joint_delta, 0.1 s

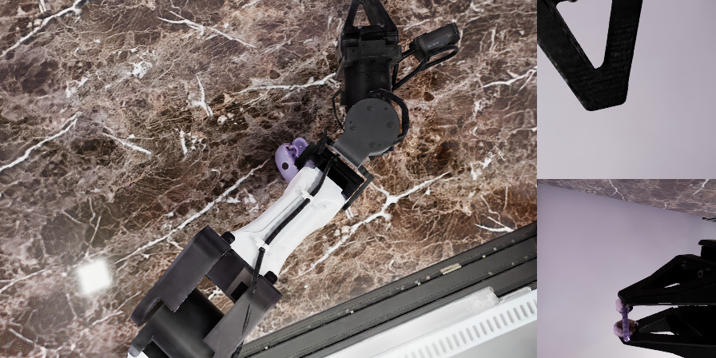R joints 9 117 97 -61 -73 88, 399 -206 215, -2 96 -29, -98 -8 -20, 22. L joints -65 149 107 57 -44 99, 391 -142 198, 93 -32 17, 15 -9 -98, 27. Camera 124 88 753, 17 -7 -98, -38 -93 0

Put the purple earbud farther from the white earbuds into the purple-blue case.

R504490479547498524501 L500500500500500500495
